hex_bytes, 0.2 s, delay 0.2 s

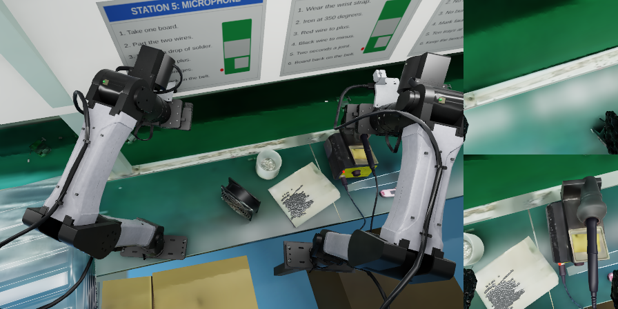R 328 512 364, 4 86 50, 100 -1 -7, 94. L -164 531 392, 4 90 44, 100 1 -9, 94. Camera 824, 0 88 48, 100 0 0

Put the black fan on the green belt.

8008008008008008000007AF8828787687809B416B
